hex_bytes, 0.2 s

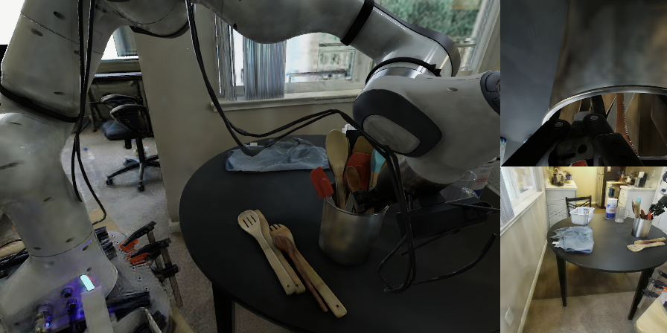R 250 355 483, -6 83 56, -97 7 -21, 38. Camera 514, -1 46 89, 100 2 0

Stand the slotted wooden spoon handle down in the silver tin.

7D995E6B07EA8A07DC8D4
